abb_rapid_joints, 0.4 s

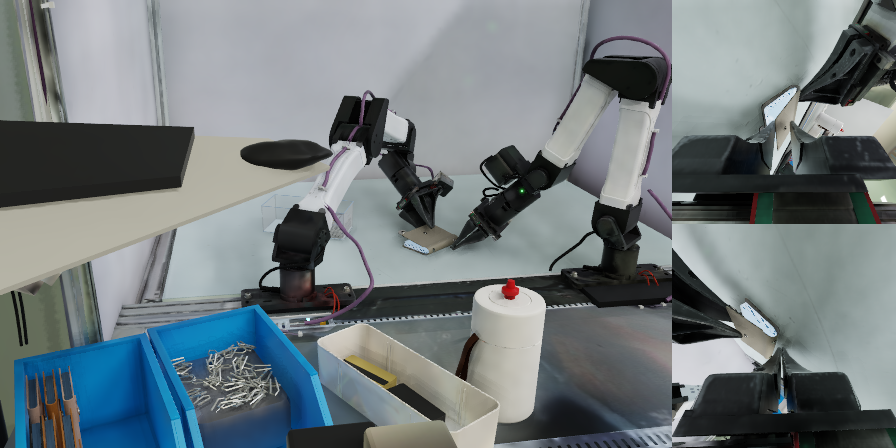R joints 39 87 21 19 -10 81, 209 -59 13, 42 55 -72, -45 -56 -69, 0. L joints -34 153 130 -88 47 27, 274 -12 32, -60 -48 -64, -50 -40 77, 20. Camera -1033 393 534, 93 -14 -35, -15 -99 0
T_ROB_R: MoveAbsJ [38.8,86.6,20.8,18.5,-9.6,81.0], vmax, fine, tool0;
T_ROB_R: g_MoveTo 0.0;
T_ROB_L: MoveAbsJ [-33.6,152.5,130.2,-88.4,46.9,26.8], vmax, fine, tool0;
T_ROB_L: g_MoveTo 20.0;

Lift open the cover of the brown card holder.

T_ROB_R: MoveAbsJ [38.6,86.6,21.9,18.0,-9.8,80.9], vmax, fine, tool0;
T_ROB_L: MoveAbsJ [-38.1,142.9,125.1,-84.7,42.1,17.2], vmax, fine, tool0;
T_ROB_L: g_MoveTo 34.4;
